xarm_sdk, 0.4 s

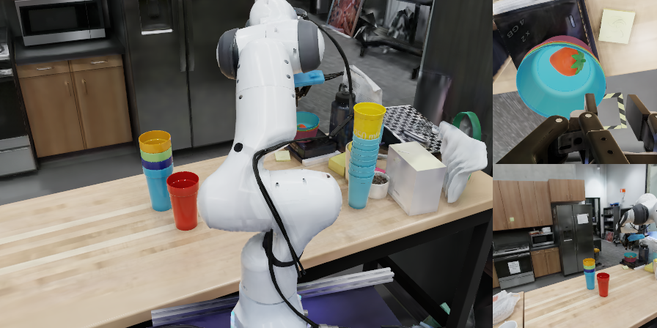R 728 -332 211, 27 -12 -96, 15 98 -8, 32. Camera -673 245 867, 82 -25 -51, -29 -96 -1
arm.set_servo_cartesian([727.9, -332.1, 210.8, -174.9, 16.4, 172.7])
arm.set_gripper_position(312)

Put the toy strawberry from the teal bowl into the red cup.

arm.set_servo_cartesian([764.6, -385.6, 193.0, -173.6, 17.7, 173.1])
arm.set_gripper_position(307)
